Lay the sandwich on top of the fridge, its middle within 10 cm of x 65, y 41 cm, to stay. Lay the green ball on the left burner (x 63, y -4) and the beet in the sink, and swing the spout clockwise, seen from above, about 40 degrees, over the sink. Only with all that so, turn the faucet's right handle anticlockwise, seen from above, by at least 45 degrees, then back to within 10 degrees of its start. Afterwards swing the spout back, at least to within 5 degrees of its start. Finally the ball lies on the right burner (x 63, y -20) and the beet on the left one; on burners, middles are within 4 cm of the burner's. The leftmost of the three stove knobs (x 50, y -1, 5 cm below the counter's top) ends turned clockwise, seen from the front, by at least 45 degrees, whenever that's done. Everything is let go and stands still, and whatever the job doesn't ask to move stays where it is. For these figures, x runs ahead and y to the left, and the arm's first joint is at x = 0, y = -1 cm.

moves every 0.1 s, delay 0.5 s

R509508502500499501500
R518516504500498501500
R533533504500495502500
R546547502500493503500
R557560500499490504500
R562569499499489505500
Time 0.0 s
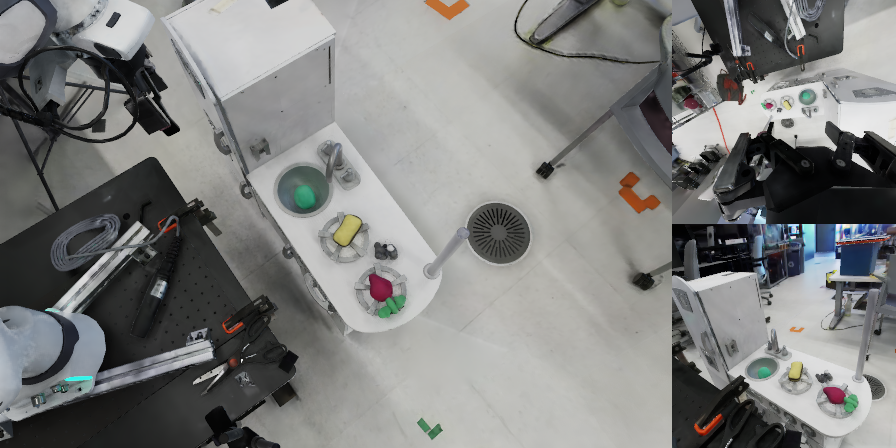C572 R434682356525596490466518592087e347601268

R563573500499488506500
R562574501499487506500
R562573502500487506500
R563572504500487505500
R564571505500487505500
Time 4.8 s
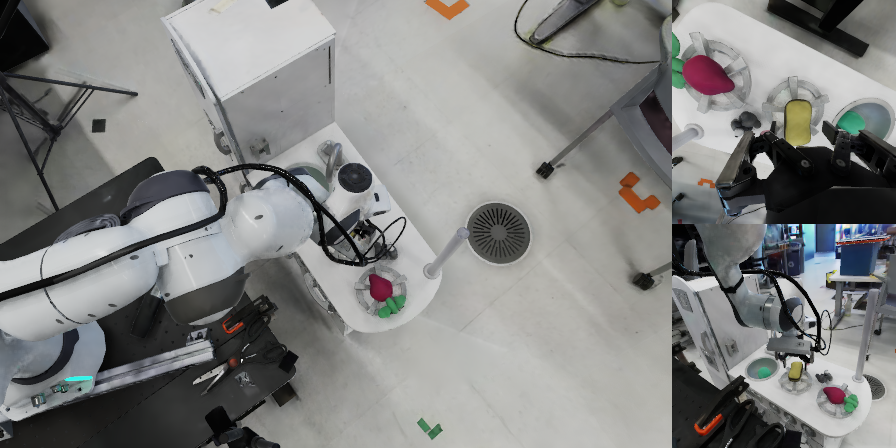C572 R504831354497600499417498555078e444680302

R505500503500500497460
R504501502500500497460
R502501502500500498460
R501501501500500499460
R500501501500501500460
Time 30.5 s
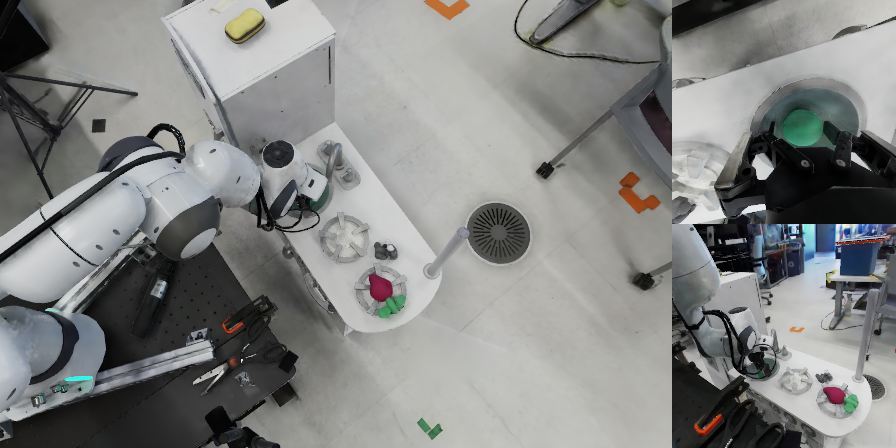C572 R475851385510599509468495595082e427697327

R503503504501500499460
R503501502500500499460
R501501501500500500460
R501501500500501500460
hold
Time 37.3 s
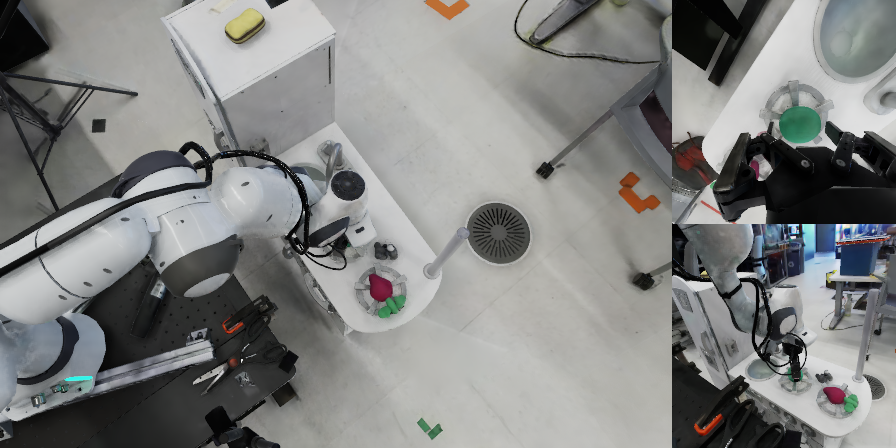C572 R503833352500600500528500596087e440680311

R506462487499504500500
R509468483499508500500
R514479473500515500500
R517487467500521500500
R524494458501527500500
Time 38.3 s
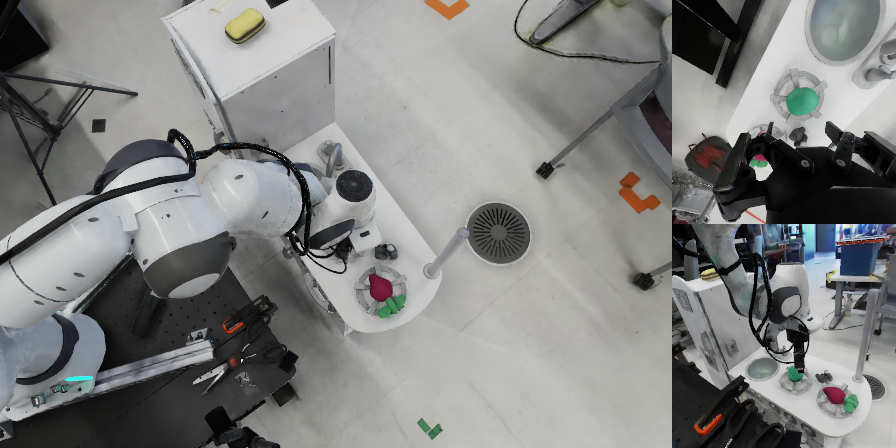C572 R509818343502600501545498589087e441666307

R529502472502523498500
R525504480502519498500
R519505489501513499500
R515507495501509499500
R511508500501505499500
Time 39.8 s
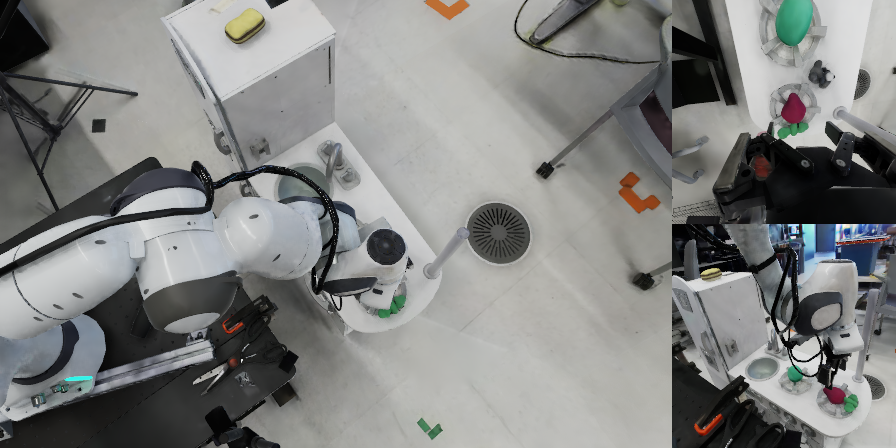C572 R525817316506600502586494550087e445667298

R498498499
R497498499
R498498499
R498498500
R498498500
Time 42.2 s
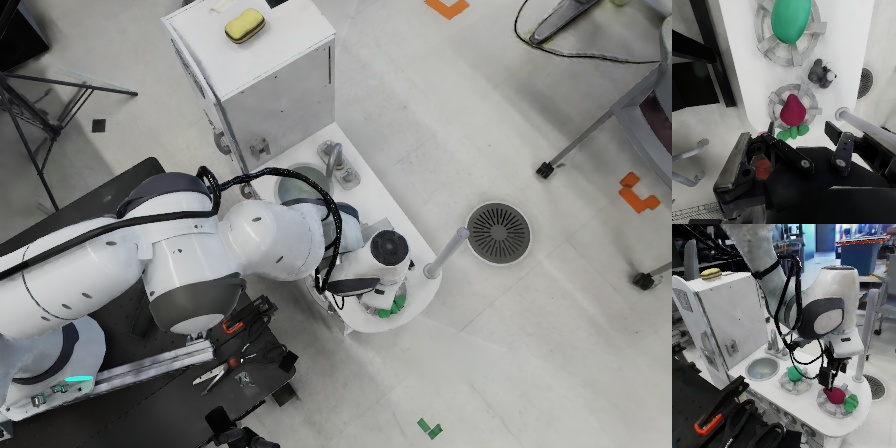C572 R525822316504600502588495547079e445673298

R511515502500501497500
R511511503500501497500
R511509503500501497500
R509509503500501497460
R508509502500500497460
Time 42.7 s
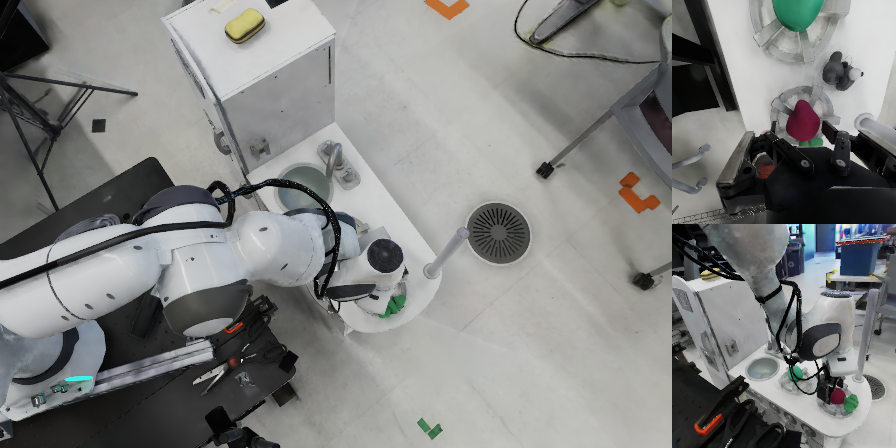C572 R523834315503600501589497545078e446683298

R507509502500500497460
R506506502500500498460
R504504501500500499460
R502502500501500499460
R501501500501500499460
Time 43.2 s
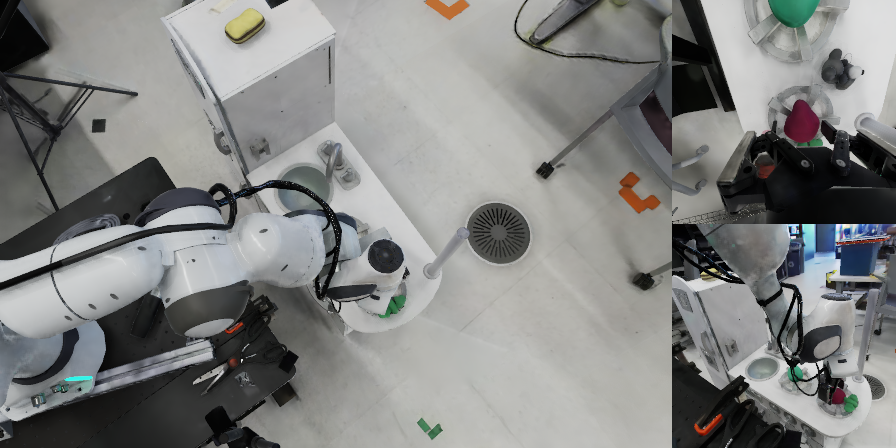C572 R525835316504600501589496545065e445686298

R501501500501500500460
R500501500
hold
hold
hold
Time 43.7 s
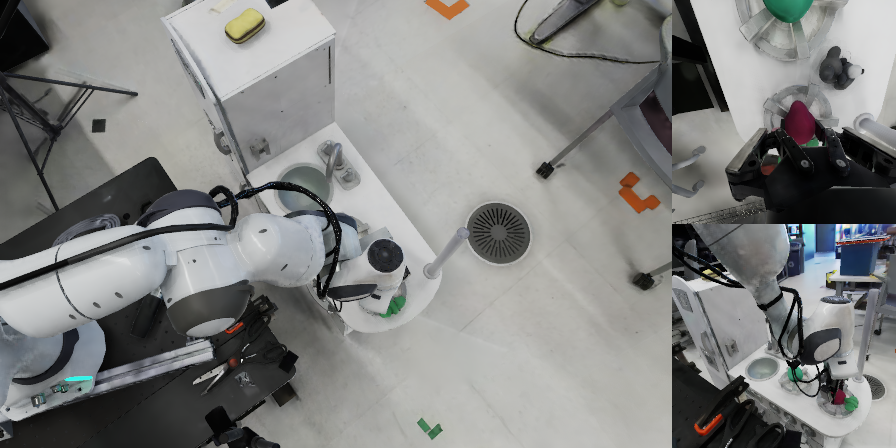C572 R526836316506600501589495545050e445687299

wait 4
R497490497
R494479495
R493460496
R492442496
R488435500
R482433504
R473443509500493502490
R466454513499488503490
R458465520499479502490
R454471525500472501490
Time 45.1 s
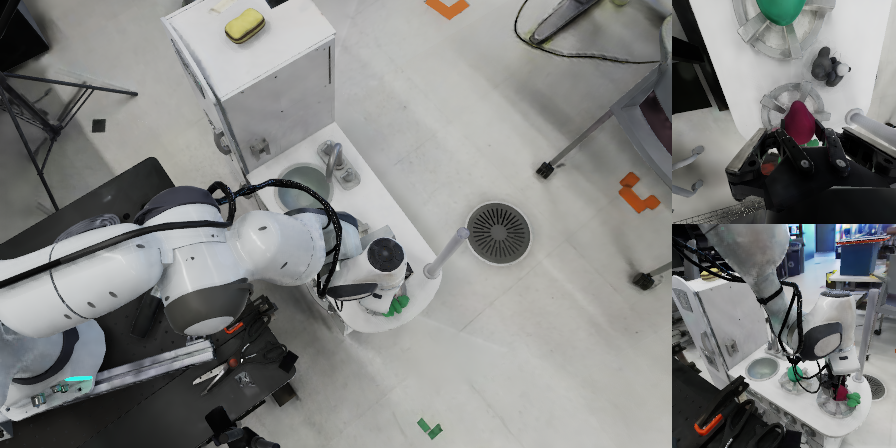C572 R529828316509600501589492544050e445681299

R449477532501467500490
R445481536501464500490
R443482538501463500490
R443482539501463499490
R444481540501462499490
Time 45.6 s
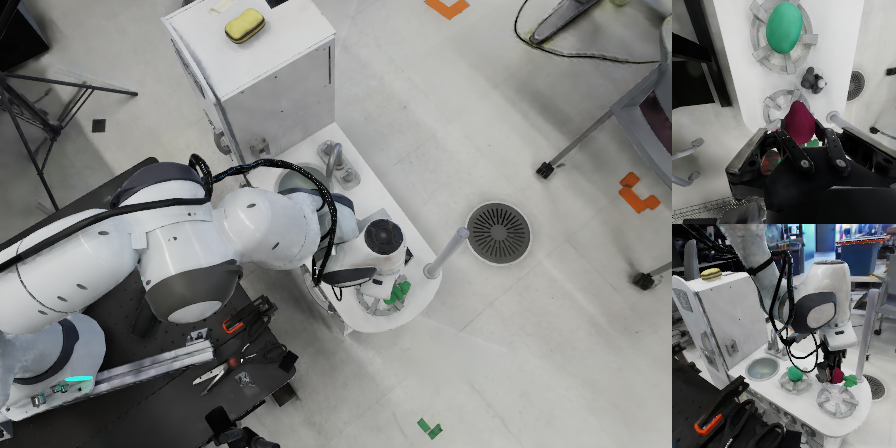C572 R524816324509600502583491556050e443668302

R445481540501462499490
R446483541501462499490
R448484541501462499490
R450487541501462498490
R451490542501462498490
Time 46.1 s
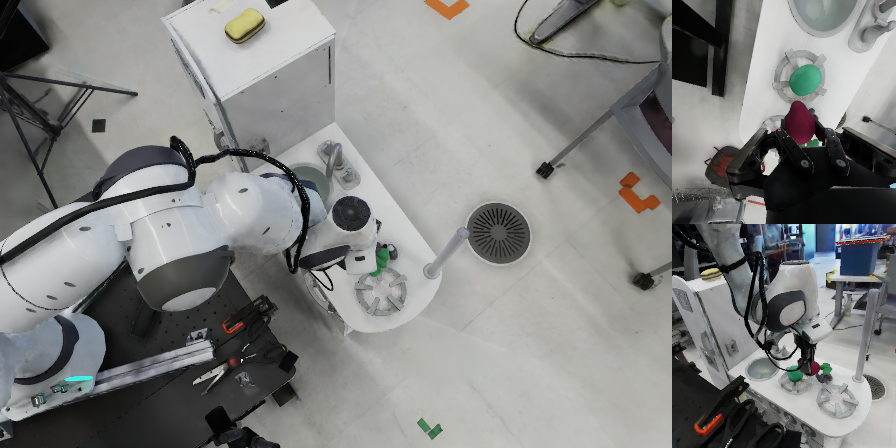C572 R509815339509599507553489584050e441662305

R453493543501462498490
R454496544501462498490
R456499545502462498490
R457502546502462498490
R462507544502463498490
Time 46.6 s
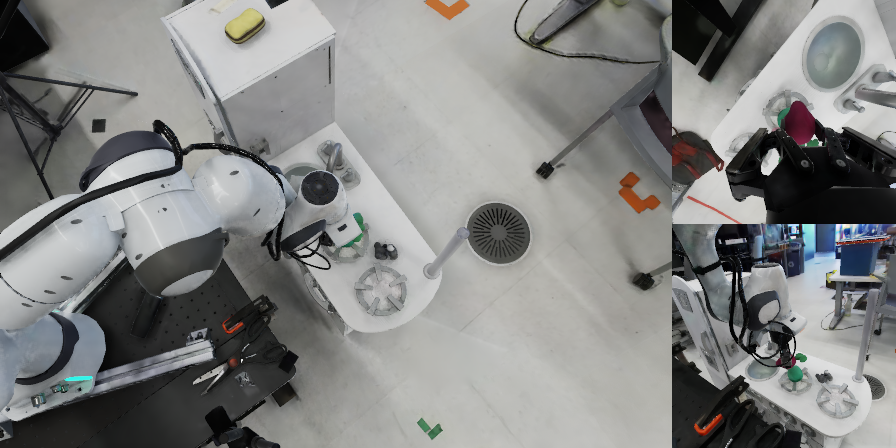C572 R494815356507599512513487598050e438661309

R468510543502464497490
R477514537502470498490
R484516534502475498490
R493522530502482498490
R497529525501488499490
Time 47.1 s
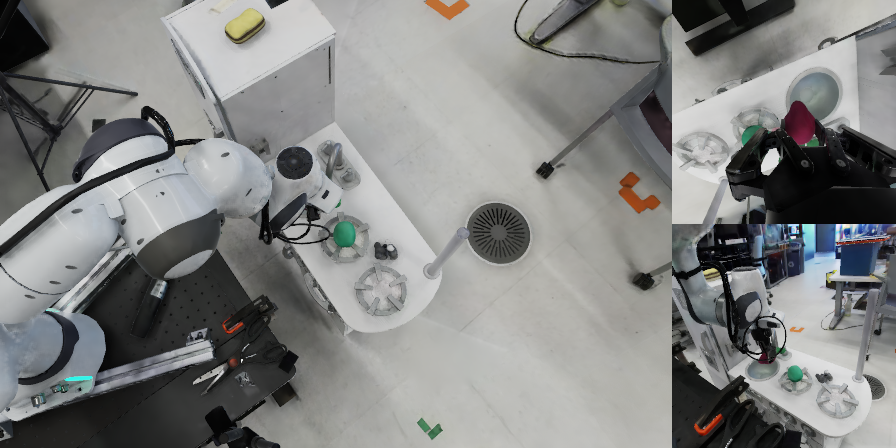C572 R479818373503599515470487595050e436663314

R500541519501492500490
R501550517501494500490
R501551513501495500490
R500548511501495500490
R499537510501495500490
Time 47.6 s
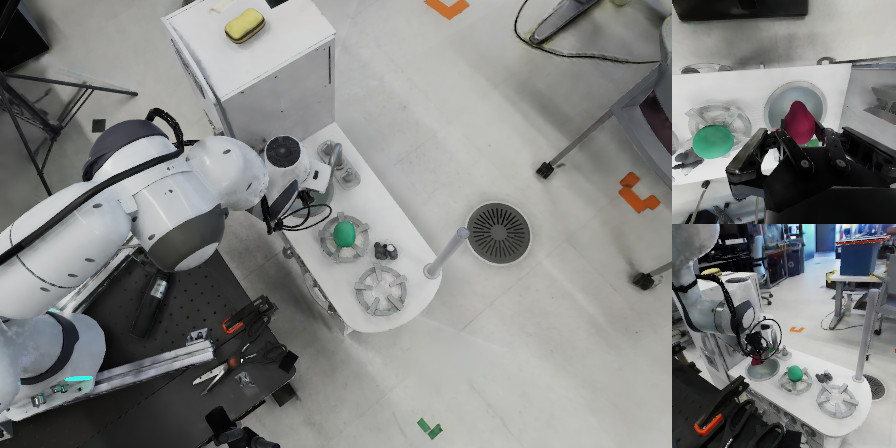C572 R473826383502599517448486585050e435673318

R499526510501495499490
R499516510501496500490
R498509509501496500490
R498503508501496500490
R500500500500500500490
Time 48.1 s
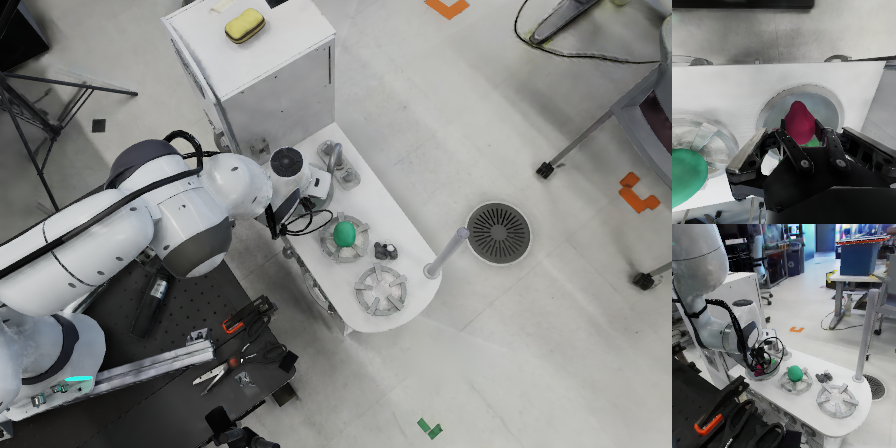C572 R472846384501599516447487584050e434690319

hold
hold
hold
hold
R497498503500499500520
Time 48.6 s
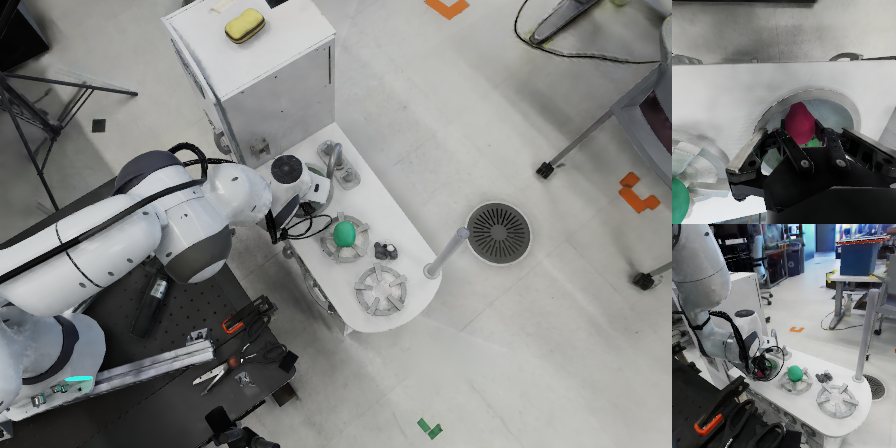C572 R472851384502599517447486584050e433697319

R496497506500499500520
R496497506500499500520
R496496506500499500513
R497495505
R498495504
R499494503
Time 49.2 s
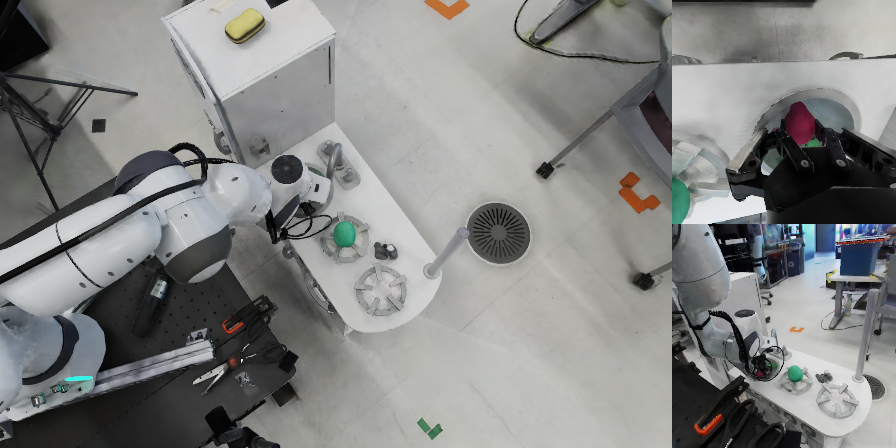C572 R472851384502599517448486584056e433697319

R499494503
R499494503
R499494503
R499495502
R500495501
R500496500
R499497498
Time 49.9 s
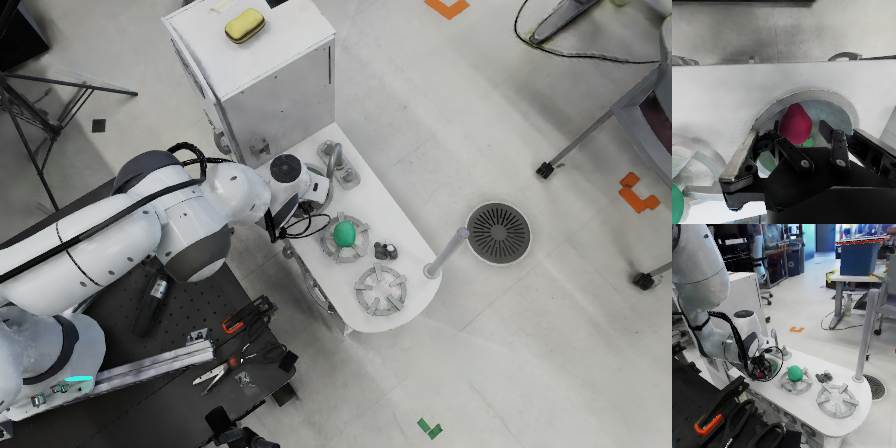C572 R472851385502599517447486584070e432698320

R498498498
R497499497
R497499497
R497499497
R498499498
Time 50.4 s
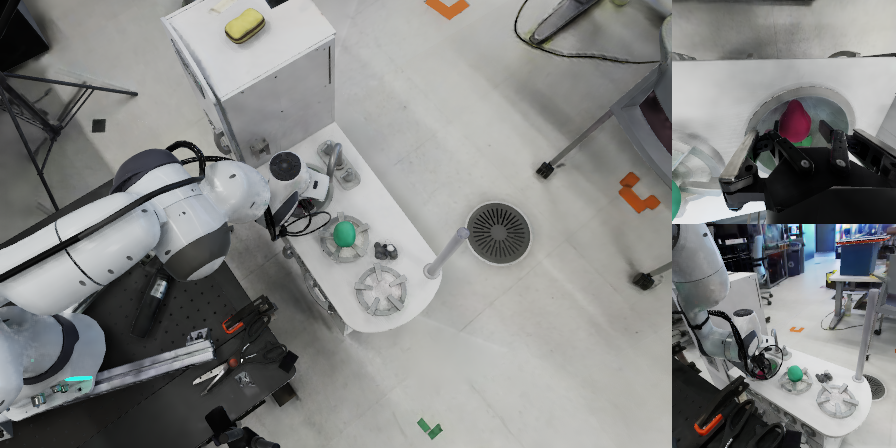C572 R472850386502598518447486584070e432697320

R500499498
hold
hold
R497489496
R493478492
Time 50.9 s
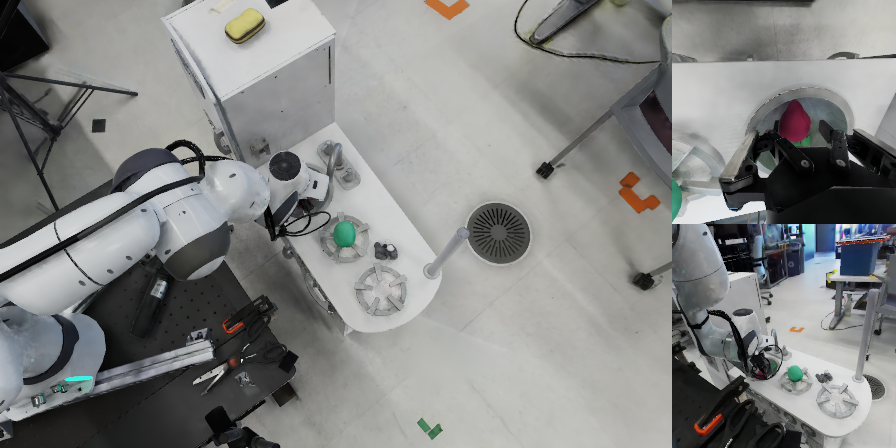C572 R471850386502598517447486584070e432697320

R496457489
R499440487
R507431486501493499500
R513429484501485498500
R520434482502476498492
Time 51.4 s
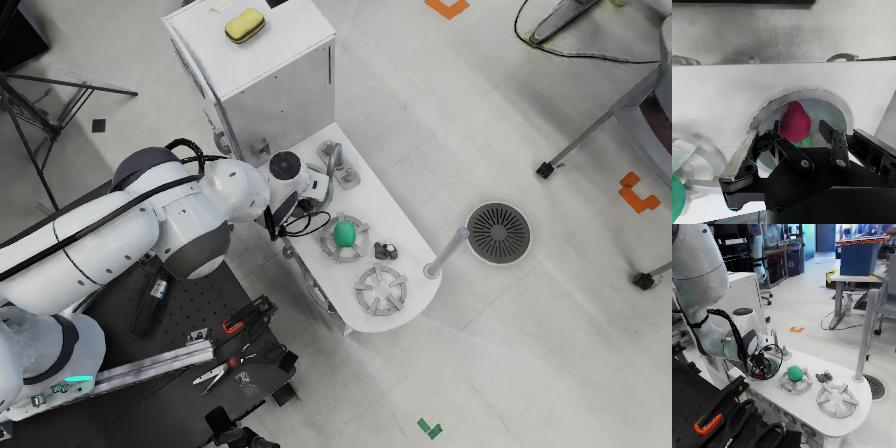C572 R471849385501599516447487584070e433693320

R524440481502469499492
R526448484503468499490
R528454488503469498500
R524465497503473498495
R519475505503476498500
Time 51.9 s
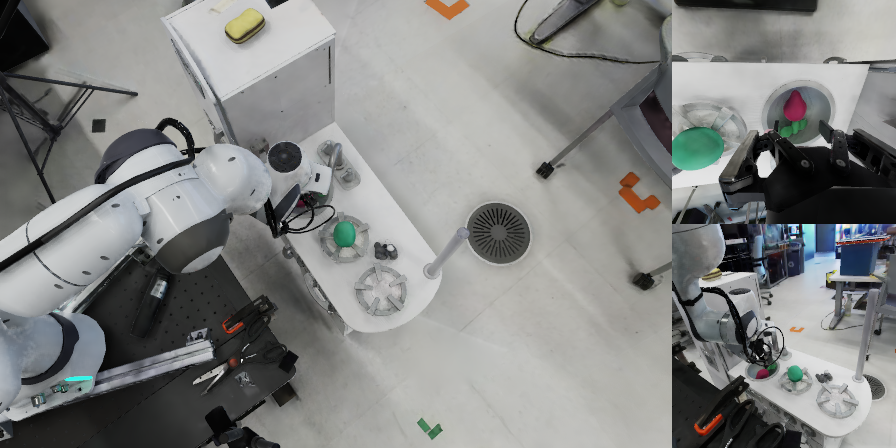C572 R477826380502599516436489576065e438674314

R516485517503483499494
R517492525503489499500
R520500534503493499492
R522506541503496499500
R519511539503497499494
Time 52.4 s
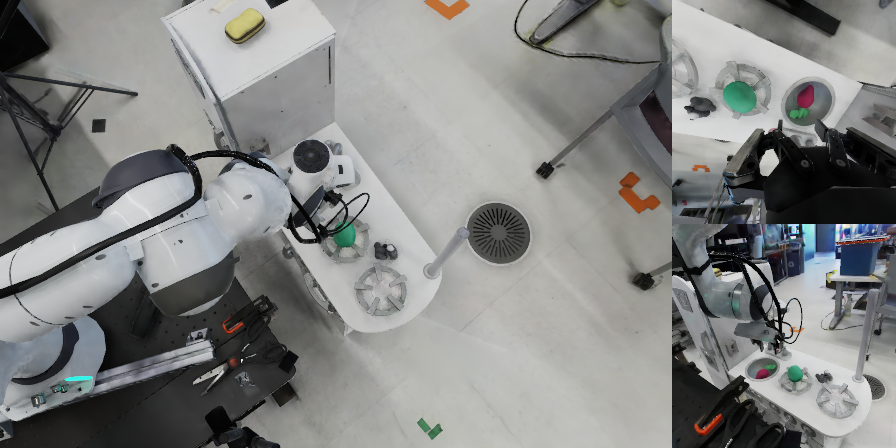C572 R486812374498599517417489554056e443664302

R516514534503498499500
R513514526503498499500
R512511519503499499500
R512508514503499500500
R512506512503499500500
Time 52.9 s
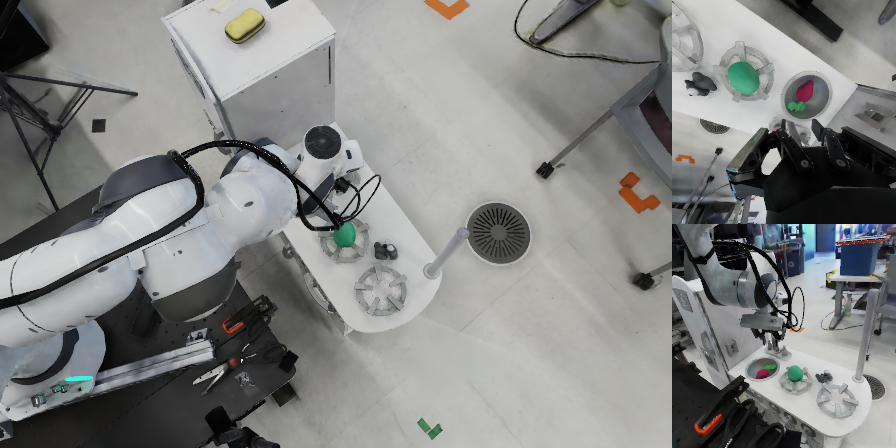C572 R489808381497599516413489547048e443665301

R511505512503499500500
R510505512504499500500
R509505511503499500500
R508503508
R506501505
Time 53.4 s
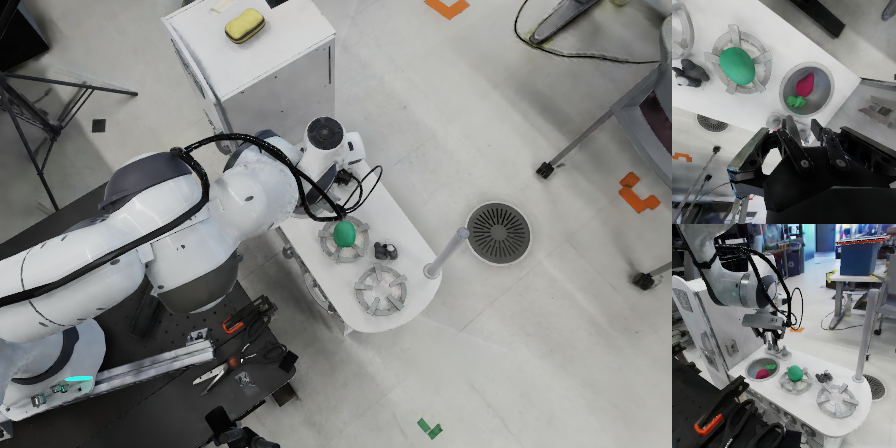C572 R490810384497599516412489547046e443669304

R504499503
R502498500
R500498499
R499498498
R498498498
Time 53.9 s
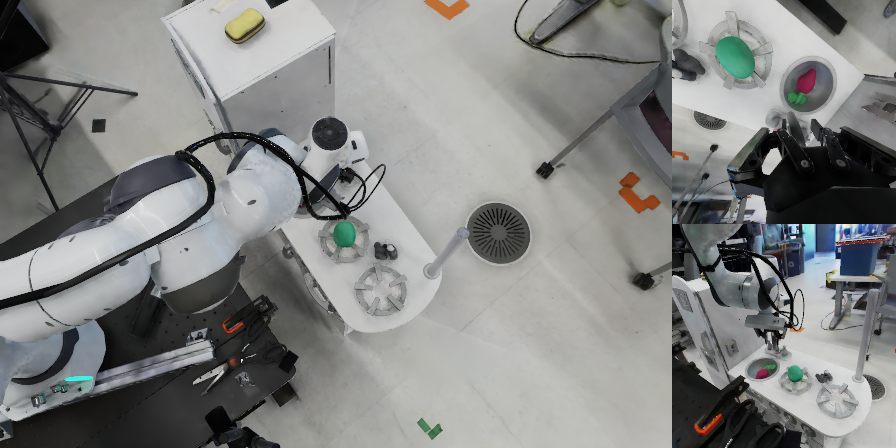C572 R492812387496598519412488545046e443672304

R498498498
R498499498
R498499498
R498499498
R498499499
R498498499
R498498499
R498498499
R499498499
R499498499
R500498499
R496498501500504500494
R493499502500508501494
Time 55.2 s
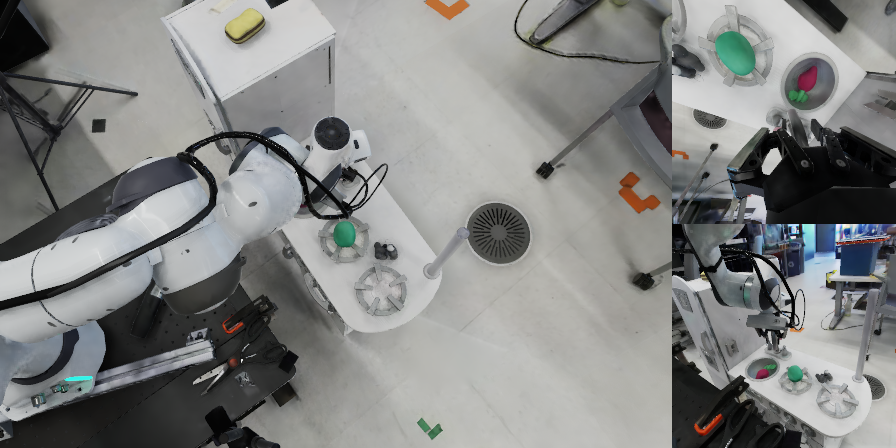C572 R492812388496598519412488545046e443673304

R488499506500516502489
R485500509500522503494
R483500513499525503495
R483501515498527503500
R486500515498526502500
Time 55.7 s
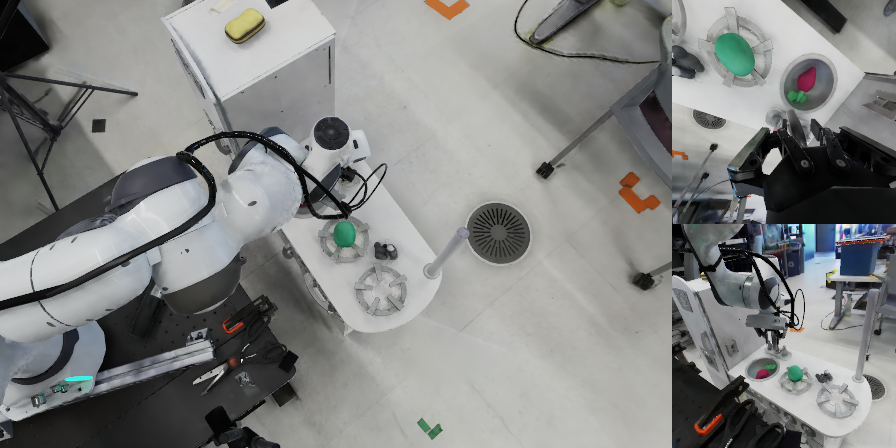C572 R491812387496598519413487547039e443672304

R490500514498525502500
R493500512498522501500
R496501511499519501500
R498501508499515500500
R500502507499511499500
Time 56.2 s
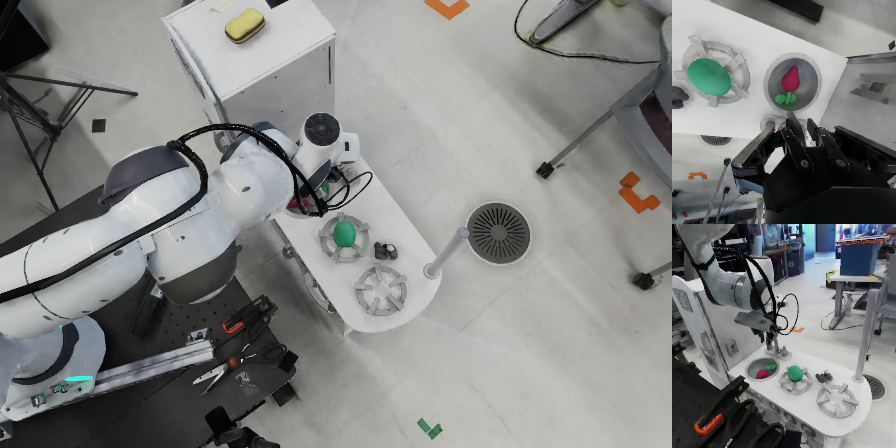C572 R484812392494598520430482569033e441670308

R502502504499508498500
R503502502499505498500
R504502502500504498500
R504502501500503498500
R504502501500503497500
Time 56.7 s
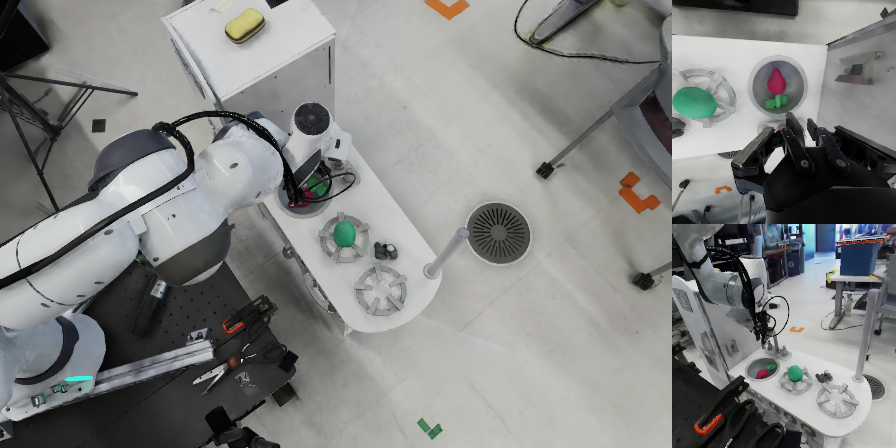C572 R481811396494598519446480582033e438669313

R503502501
R501501502
hold
hold
hold
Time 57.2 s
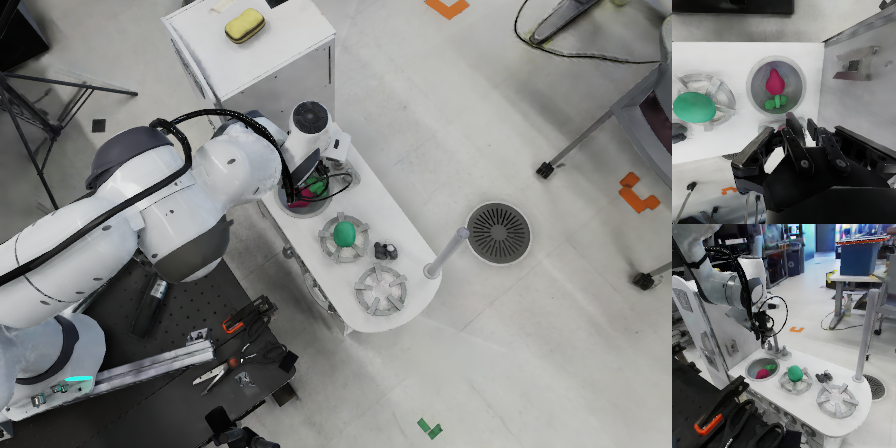C572 R481811396496598520450481584033e437669314

hold
hold
hold
hold
R490497493
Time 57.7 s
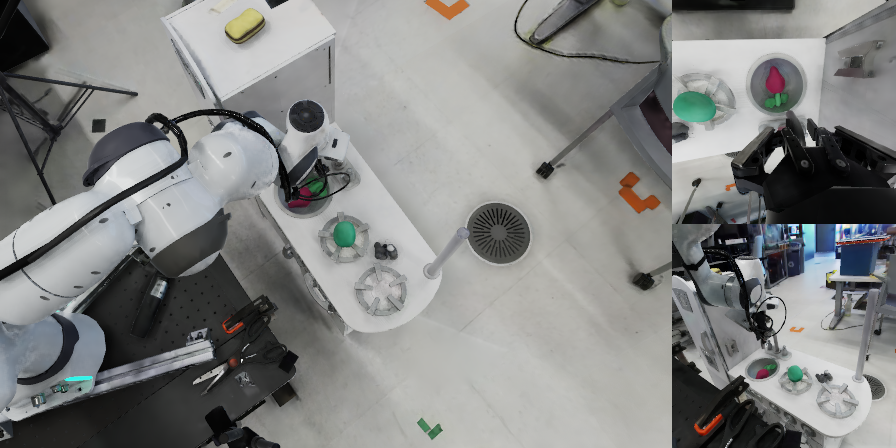C572 R482812397498598519450482585033e437668315

R481493486
R476489480500499501506
R474486476499499501506
R483486475501499501506
R492488475503499500500
R506493473506498500500
R516498471508497499500
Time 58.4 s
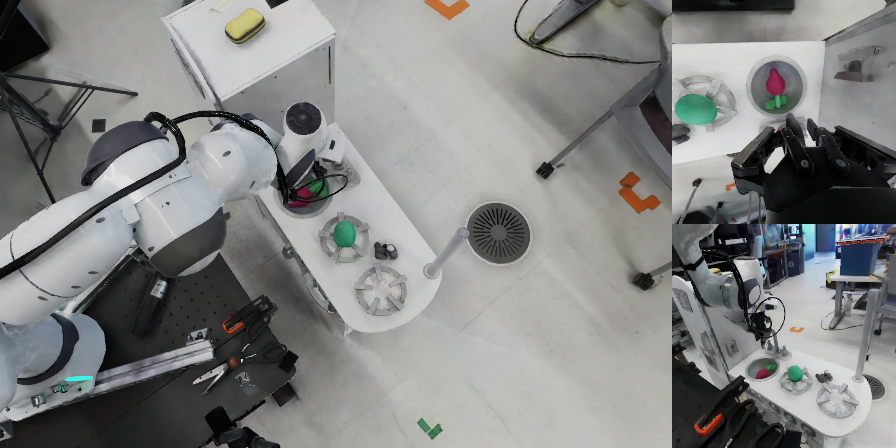C572 R478811394498598520450482585034e437666314

R524503476511495499500
R528507482512494500500
R531513496514494500500
R535519507515494499500
R541527522516494498500
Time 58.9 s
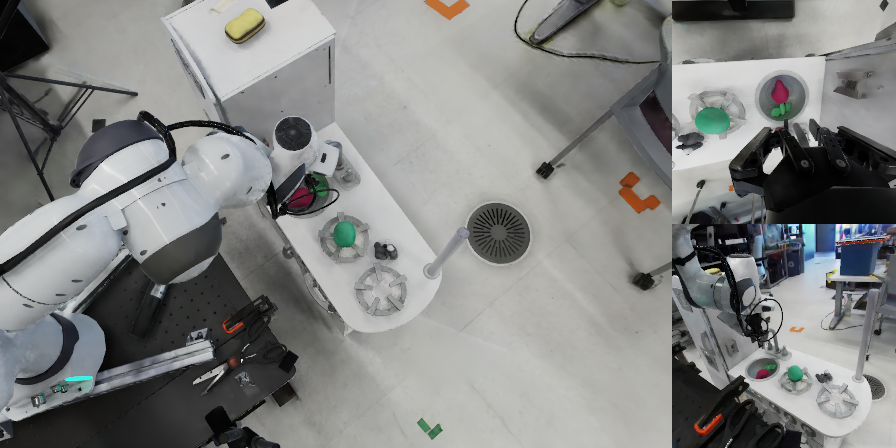C572 R477809385498597523451479585040e439661308

R547533531517494498500
R546535535516495498500
R545536533515496499500
R537535528511497499500
R530534524508498498500
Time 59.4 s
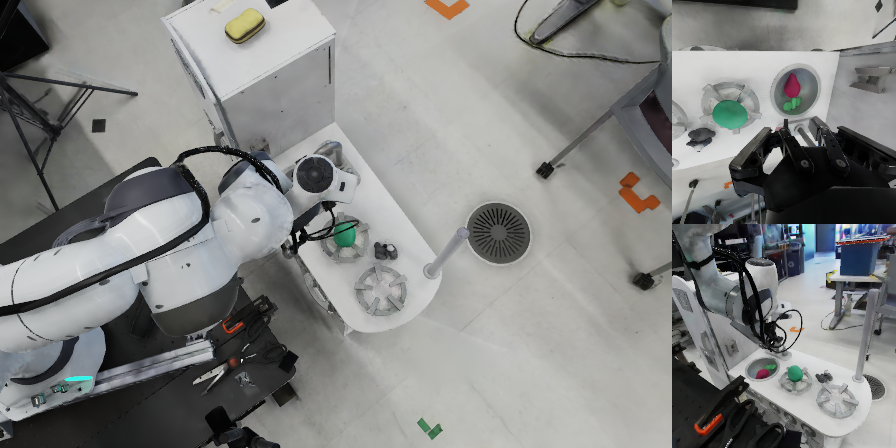C572 R487811378496594534447469579040e445668295

R521530518505499498500
R514526514503500498500
R512519509
R512512506
R512507504
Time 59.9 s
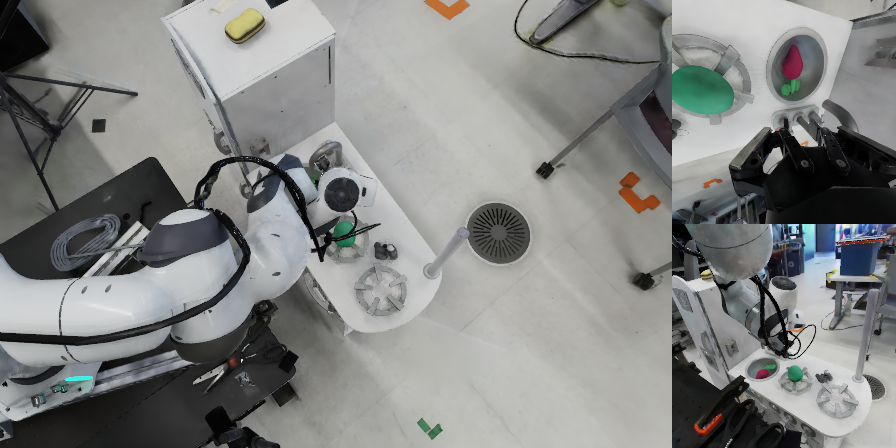C572 R497820387495588547444458571040e447687290

R512505503
R511504502
R510504501
R509503500
R507502499
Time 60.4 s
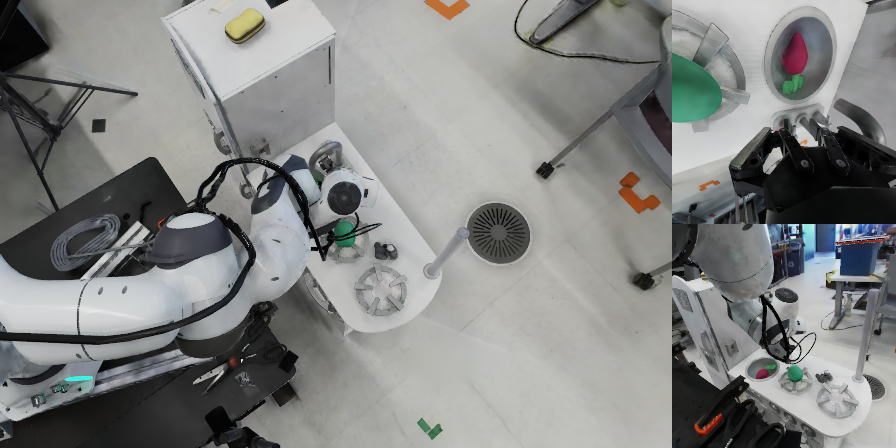C572 R498826390496587549444457571040e446696291

R504500499
hold
R500498500
R499498500
R498498500
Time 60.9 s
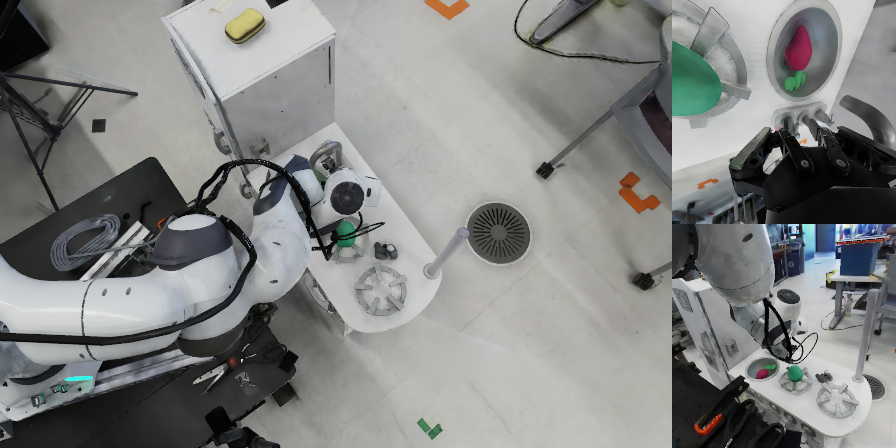C572 R500827391496587549443458570040e445699292

R498499499
R498499499
R498499499
R498499499
R498499499
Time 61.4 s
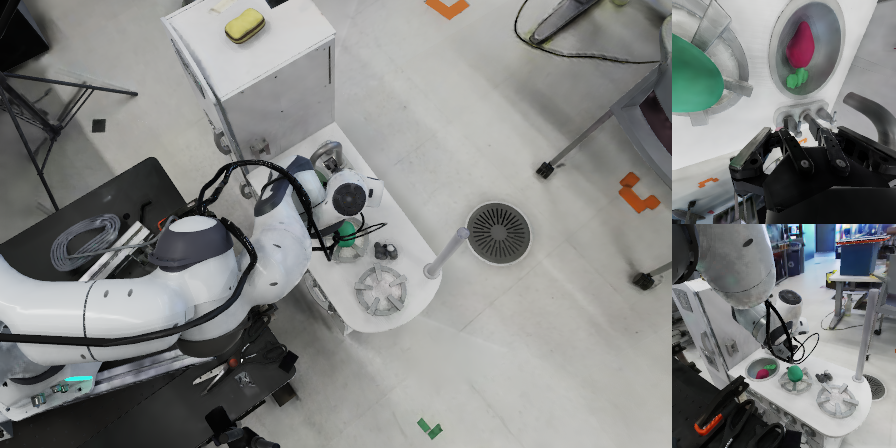C572 R501827391496587550443457570040e445700291

R498499499
R498499499
R498499499
hold
hold
R501498499
R501498499
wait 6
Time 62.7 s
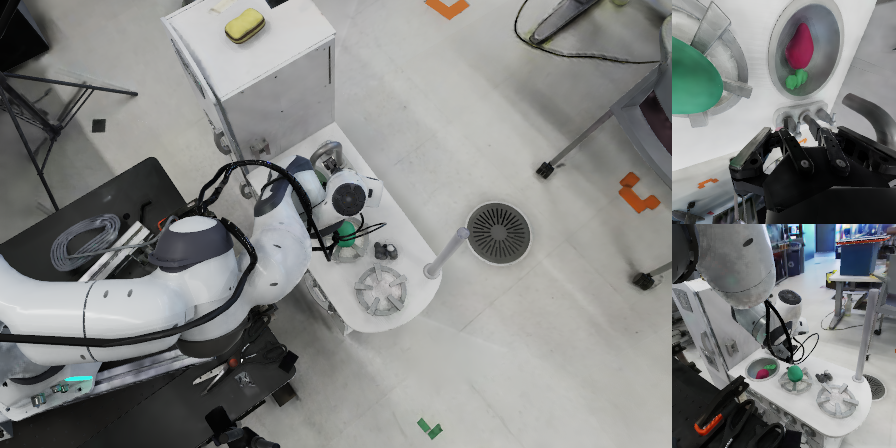C572 R501827391496587550443457570040e445699291

R501503501
R502505503
R501506504
R500508505
R500508505500500500470
R500508504500500500470
R501508504500500500473
R502507503500500500483
R502507503500500500493
R502507503
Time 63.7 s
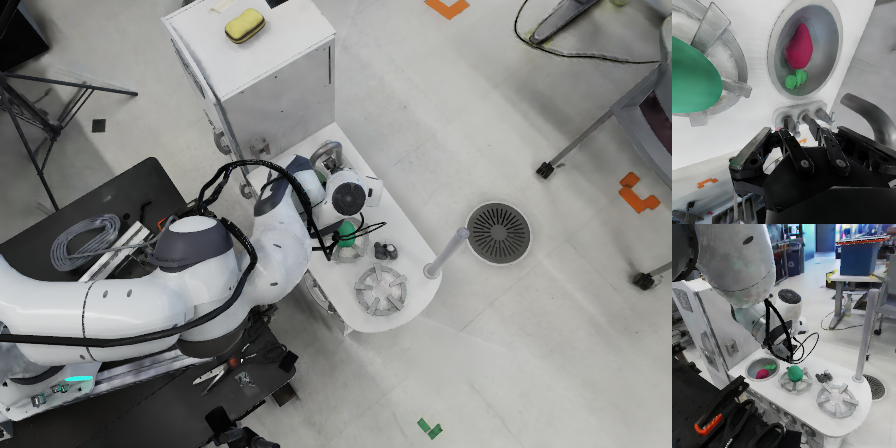C572 R500827391496587550443457570038e445699291

R502507504
R503505504
R503503503
R502501502
R502500501
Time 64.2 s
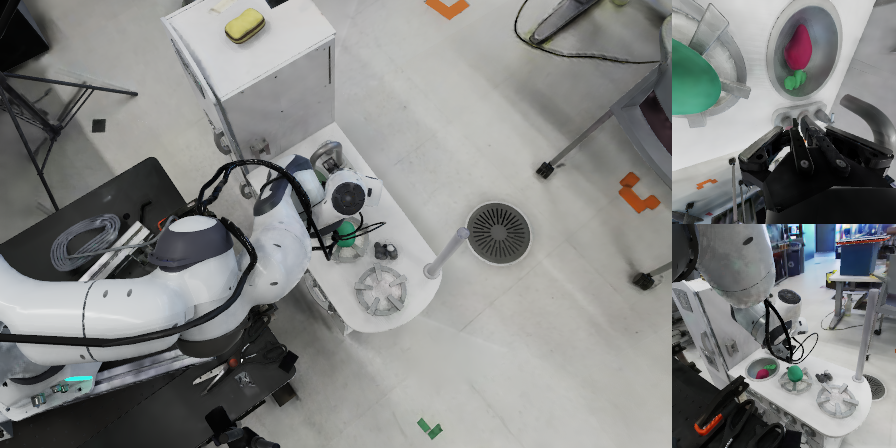C572 R500827391495587550443457570010e445699292

hold
Re500496503
R499498501e500496503
R499498501
hold
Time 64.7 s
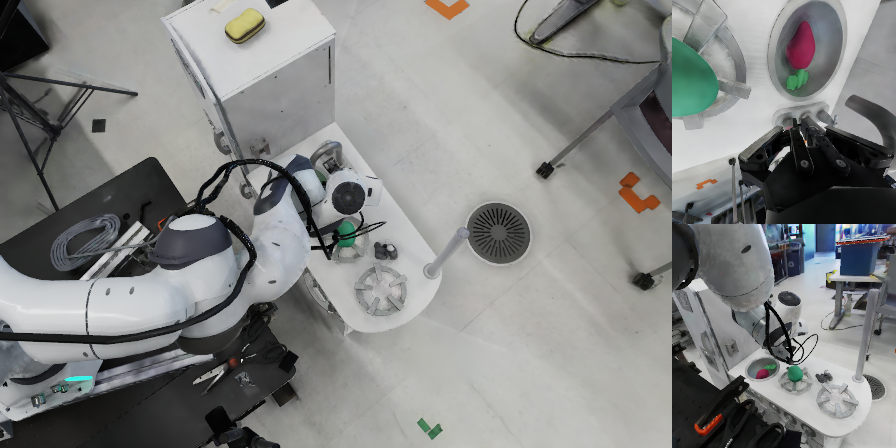C572 R501829391496587549442458570010e444701293

R500499499
R500499498
R500499498
R500499498
R500498498
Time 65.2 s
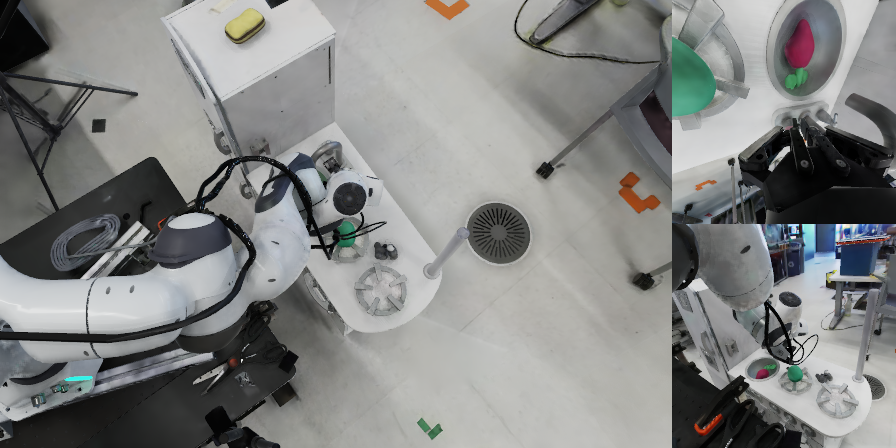C572 R500829392495586550443456570010e444701293

R500498499
hold
hold
R498500499
R498500499
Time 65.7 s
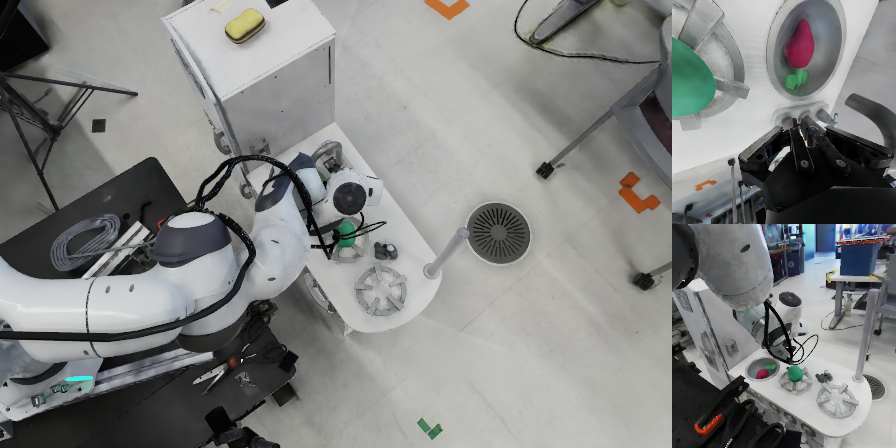C572 R501829392496587550443457570010e444701294

R498500499
hold
R500499499500497498500
R501499498501493496500
R503499496501486492500
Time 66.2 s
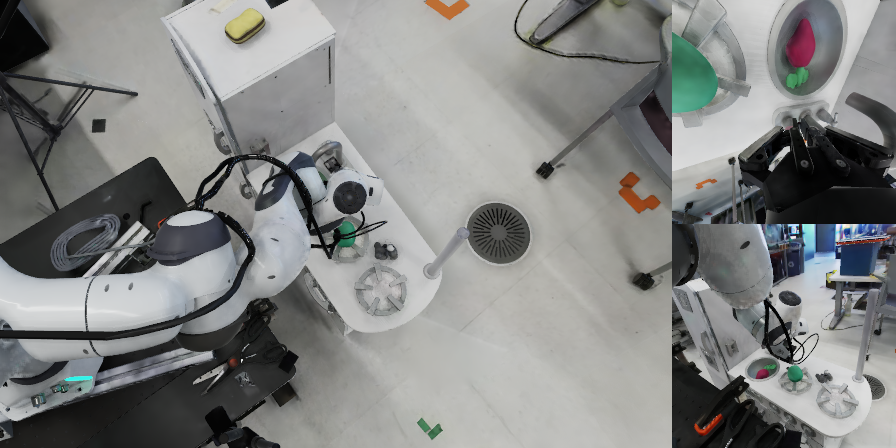C572 R501829392496587550442457570010e444701294

R505500495501480489500
R505500495501475486500
R505500496502473485500e500505493
R505500497502471485500e500506494
R505501498502471486500
